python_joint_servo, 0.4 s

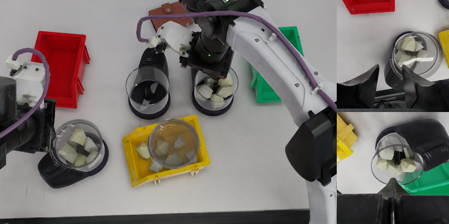R joints 32 125 121 -80 -6 -42, 364 -87 139, 6 15 -99, 96 -28 1, 0. L joints -11 55 52 -49 0 -1, 230 263 172, 57 -10 -81, -18 -98 0, 40. Camera -1 13 868, 36 0 -93, -1 -100 0
right.servo_j([0.550, 2.180, 2.114, -1.388, -0.098, -0.735])
right.gripper.move(0.000)
left.servo_j([-0.196, 0.962, 0.912, -0.863, 0.001, -0.013])
left.gripper.move(0.040)

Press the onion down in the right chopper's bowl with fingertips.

right.servo_j([0.544, 2.170, 1.976, -1.258, 0.055, -0.995])
